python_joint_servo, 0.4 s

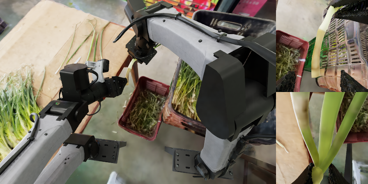R joints 35 119 99 -53 -6 66, 375 68 147, 18 25 -95, -49 -82 -30, 19. L joints -1 52 19 -9 27 -20, 262 126 150, 65 -47 -60, -12 -84 54, 55. Camera 55 5 615, 34 9 -94, 11 -99 -5
right.servo_j([0.604, 2.071, 1.723, -0.929, -0.103, 1.151])
right.gripper.move(0.019)
left.servo_j([-0.013, 0.912, 0.338, -0.158, 0.471, -0.341])
left.gripper.move(0.055)

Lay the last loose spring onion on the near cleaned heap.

right.gripper.move(0.007)
left.servo_j([-0.266, 1.012, 0.389, -0.121, 0.063, -0.279])
